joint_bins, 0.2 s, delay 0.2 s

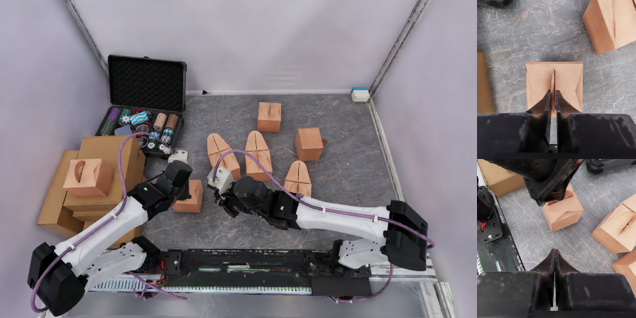R joints 69 79 52 -1 4 2, 154 78 189, 37 80 -47, 91 -42 0, 0. L joints -37 57 39 -35 -23 -27, 224 201 122, 66 -1 -75, -3 -100 -1, 4. Camera -139 -8 952, 50 3 -87, 2 -100 -2

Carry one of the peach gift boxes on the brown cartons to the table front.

128 128 128 128 128 128 0 127 128 128 128 127 128 0
